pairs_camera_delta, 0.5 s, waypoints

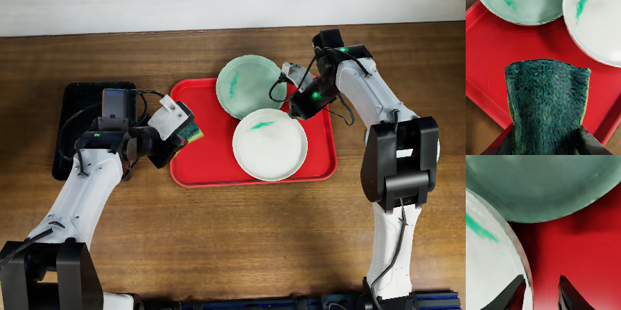R 156 -106 951, -32 30 90, 72 -55 44, 23. L -119 -38 840, 49 -11 87, 66 69 -29, 36. Camera 901, -1 -36 -93

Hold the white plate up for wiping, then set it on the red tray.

R: position x=-5 y=+18 z=+20 rotation rx=-3.0 ry=-0.2 rz=-0.4 grip=+1 | L: position x=-1 y=+0 z=-1 rotation rx=-0.1 ry=-0.1 rz=-0.1 grip=-10
